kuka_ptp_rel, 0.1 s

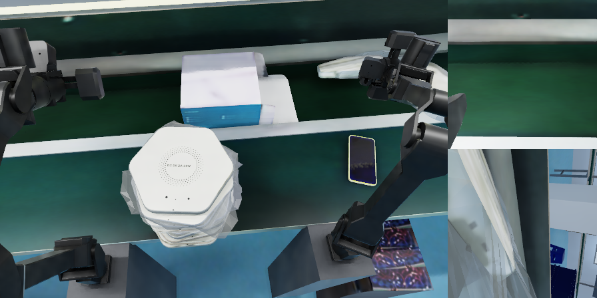R joints -28 105 65 15 -12 -96, 486 -520 165, 88 -22 -42, 40 -10 91, 86. L joints 0 70 73 -43 0 0, 355 308 288, 77 1 -64, 1 -100 -1, 86. Camera -124 2 764, 50 -4 -86, -9 -100 0

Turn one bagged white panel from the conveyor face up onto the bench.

R: PTP_REL {A1 -0.17, A2 -0.12, A3 0.29, A4 -0.43, A5 -0.16, A6 -0.08}
